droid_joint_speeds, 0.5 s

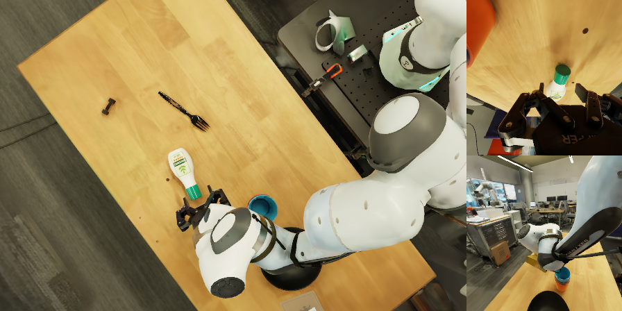R joints 32 59 -30 -91 -8 132 116, 645 -32 65, -9 -53 -84, 99 -14 -2, 65. Camera 545 -34 1166, -3 -3 -100, -81 58 1

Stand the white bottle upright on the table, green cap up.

[-0.01, 0.00, 0.01, 0.01, -0.02, -0.01, 0.00, 0.23]
